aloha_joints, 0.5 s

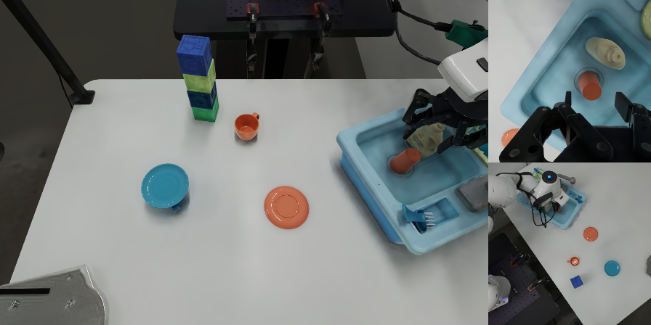R joints 44 40 -22 -115 28 148 34, 551 208 128, -1 -1 -100, 51 86 -2, 61. Camera 813 -144 558, -46 1 -89, 3 100 0
[0.775, 0.700, -0.391, -2.006, 0.484, 2.589, 0.601, 0.70]

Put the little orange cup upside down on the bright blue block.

[0.715, 0.804, -0.324, -1.950, 0.530, 2.660, 0.557, 0.71]
